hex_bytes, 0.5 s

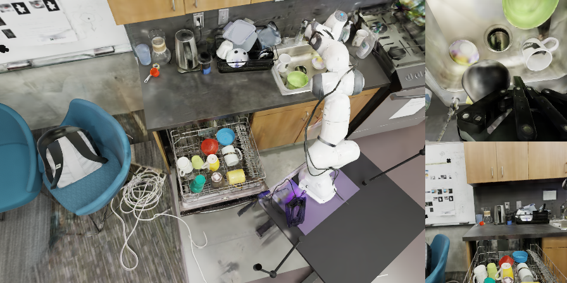R 641 1267 1319, -3 94 35, -100 -2 -5, 0. Camera 1436, 0 89 45, 100 0 0

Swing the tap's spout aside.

7CD68B81A800800800FFC
